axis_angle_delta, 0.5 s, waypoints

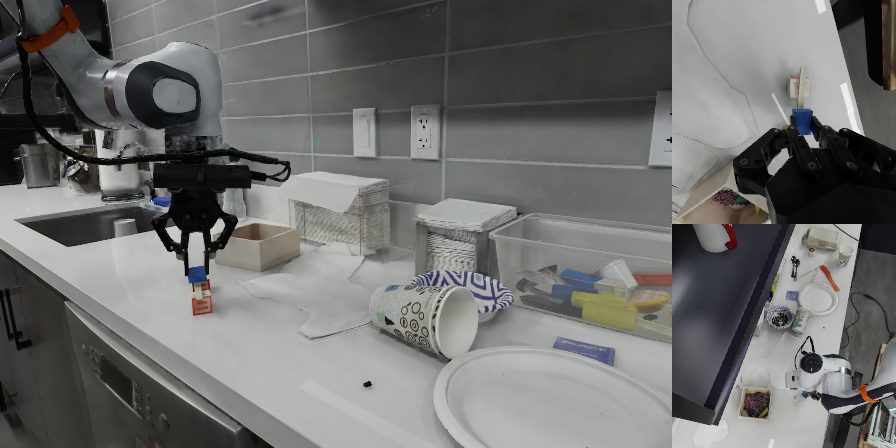R 420 173 58, -7 2 -100, -93 36 7, 28. Camera 140 -523 288, 63 75 -22, 76 -65 -3

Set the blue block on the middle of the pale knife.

position: 0.0 0.1 -0.8; rotation: -0.03 0.79 0.61 0.2; gripper: 0.0
